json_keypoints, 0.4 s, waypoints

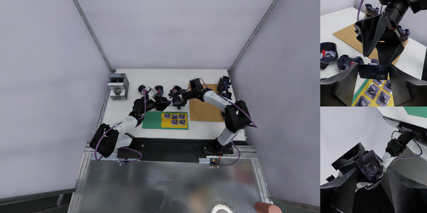R 273 17 199, -5 90 -43, -68 -35 -64, 53. L 261 57 222, 52 -85 7, -83 -48 27, 50. Camera -182 57 966, 47 5 -88, 4 -100 -3
{"right": {"points": [279.0, -90.9, 251.0, 297.4, 29.8, 222.3, 248.2, 4.3, 175.5]}, "left": {"points": [198.7, 159.4, 213.9, 231.2, 39.8, 231.1, 290.0, 73.9, 212.4]}}

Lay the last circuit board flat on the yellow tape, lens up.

{"right": {"points": [278.8, -88.7, 252.0, 298.1, 32.2, 224.3, 248.4, 6.8, 176.5]}, "left": {"points": [198.7, 159.4, 213.6, 236.1, 42.7, 229.3, 285.1, 71.1, 213.7]}}
